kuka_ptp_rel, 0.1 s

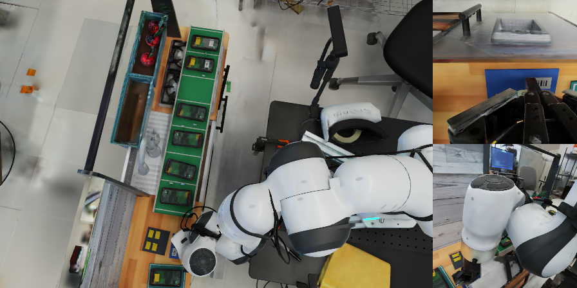R joints 19 59 5 -105 -53 170 69, 537 287 21, 17 1 -98, -6 100 0, 1. Camera 455 201 1291, 5 -24 -97, -98 -19 0

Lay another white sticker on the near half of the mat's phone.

PTP_REL {A1 -0.24, A2 -0.68, A3 0.92, A4 0.05, A5 0.56, A6 -1.08, A7 -0.65}
GRIP(0.1)
